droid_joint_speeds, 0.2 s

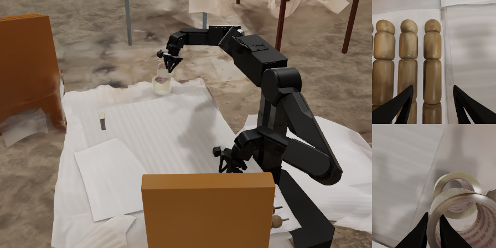R joints 49 60 -52 -83 -67 50 67, 193 -603 142, 30 11 -95, 35 -94 0, 15. L joints 5 -67 -48 144 48 61 -54, 258 282 134, 50 -5 -87, -9 -100 1, 57. Camera 823 1425 1239, -28 -78 -56, -94 34 0

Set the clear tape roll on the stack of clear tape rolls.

[0.01, -0.03, -0.03, 0.09, 0.04, 0.12, -0.04, 1.00, 0.00, 0.00, 0.00, 0.00, 0.00, 0.00, 0.00, 0.42]
